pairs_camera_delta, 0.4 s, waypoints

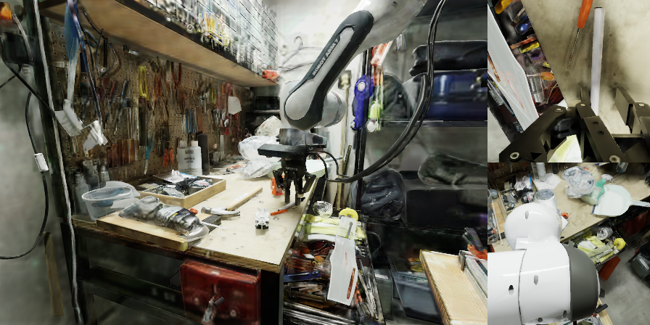R 149 115 723, 1 99 17, -73 -11 67, 33. Camera 252, -1 -99 -17

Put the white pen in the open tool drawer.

position x=+0 y=+0 z=+1 rotation rx=-0.1 ry=-0.4 rz=-0.2 grip=-1
